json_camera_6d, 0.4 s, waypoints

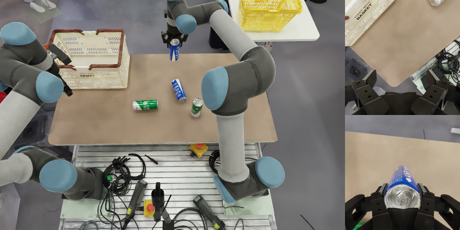R 11 -372 1121, -1 43 91, 99 -10 6, 50. L -446 -112 859, -1 41 91, 75 61 -26, 85. Camera 1045, 1 -43 -90
{"right": {"position": [0.011, -0.372, 1.121], "rotation": [-0.114, -0.900, 0.421, 0.993, -0.099, 0.057], "gripper": 0.050}, "left": {"position": [-0.446, -0.112, 0.859], "rotation": [0.662, -0.678, 0.318, 0.749, 0.607, -0.264], "gripper": 0.085}}

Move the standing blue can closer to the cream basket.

{"right": {"position": [-0.064, -0.345, 1.187], "rotation": [-0.111, -0.898, 0.426, 0.994, -0.096, 0.056], "gripper": 0.010}, "left": {"position": [-0.446, -0.111, 0.859], "rotation": [0.662, -0.678, 0.319, 0.749, 0.607, -0.265], "gripper": 0.085}}
